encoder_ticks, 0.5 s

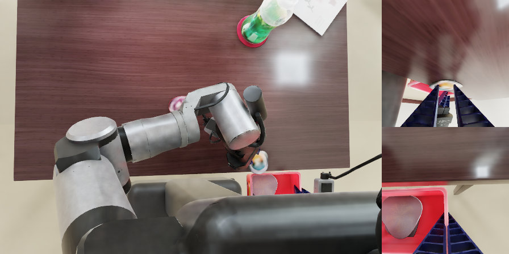R joints 61 -22 18 -114 6 13 -73, 19 -259 -31, 52 1 -85, 1 -100 0, 5. L joints -34 18 -66 -93 57 65 -31, 112 -114 14, -30 -44 -85, 81 -58 1, 28. Camera 143 212 865, 6 -18 -98, -2 -98 18
2743,1798,2249,747,2121,2193,1214,5,1662,2249,1292,988,2694,2789,1695,28

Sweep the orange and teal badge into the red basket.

2743,1798,2249,747,2121,2193,1214,0,1639,2192,1271,1037,2696,2803,1708,27
